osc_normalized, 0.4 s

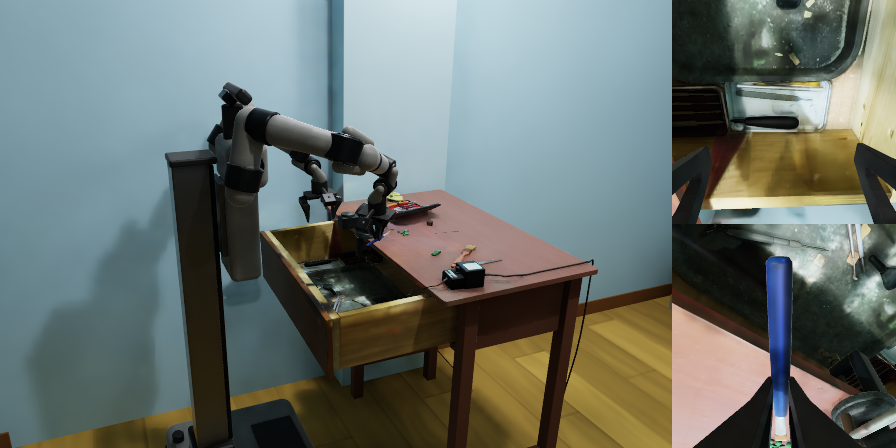R 405 -80 51, 13 15 -98, -61 79 4, 10. L 309 179 43, 2 0 -100, -100 2 -2, 89. Camera -359 -1634 722, 35 87 -34, 93 -37 0

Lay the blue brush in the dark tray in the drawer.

[-0.440, 0.014, -0.014, 0.051, 0.171, 0.204, 1.00, 0.000, 0.000, 0.000, 0.000, 0.000, 0.000, -0.97]
